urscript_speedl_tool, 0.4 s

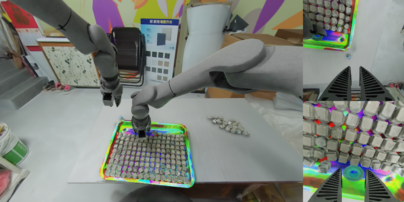R -60 627 480, -4 94 34, -99 0 -12, 67. L -216 456 537, -17 93 33, -98 -15 -9, 25. Base. Camera 654, 0 63 78, 100 0 0

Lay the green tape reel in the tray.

speedl(in_tool([-0.007, -0.006, -0.013, 0.01, -0.01, -0.01]), a=5) # right
rq_move(110) # right
speedl(in_tool([0.000, 0.000, 0.000, 0.00, 0.00, 0.00]), a=5) # left
rq_move(203) # left
set_base([0.000, 0.000, 0.000])
